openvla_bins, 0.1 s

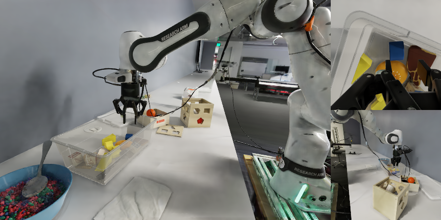R -151 47 685, -7 95 30, 100 6 4, 43. Camera 354, 8 -95 -30

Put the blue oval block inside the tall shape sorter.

128 128 128 128 128 128 125
